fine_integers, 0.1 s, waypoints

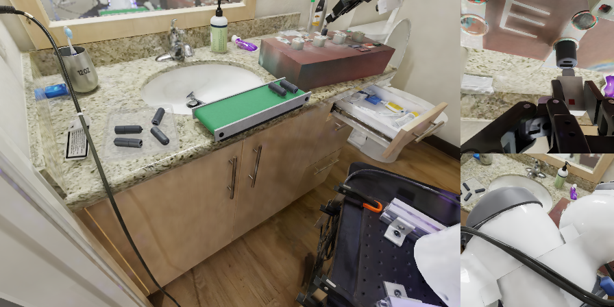R 681 397 152, 22 60 -77, -94 35 0, 23. Camera -309 314 354, 65 30 -70, 45 -89 4
68104,39742,15219,-14353,20727,5211,2340

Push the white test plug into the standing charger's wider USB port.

68170,39780,14720,-14354,20722,5258,134
